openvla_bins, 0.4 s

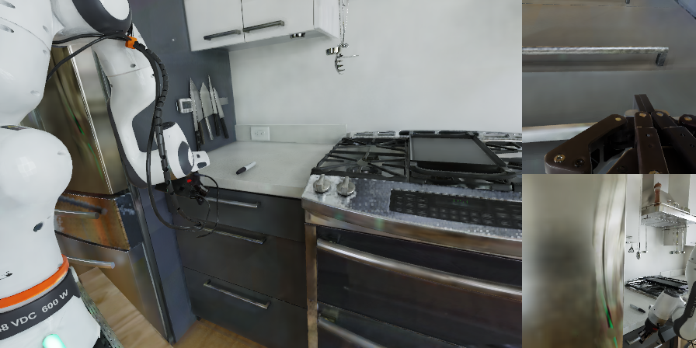R -234 106 990, 16 72 67, -90 -17 40, 0. Camera 312, -8 -94 -32

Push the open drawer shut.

129 127 130 128 128 128 1
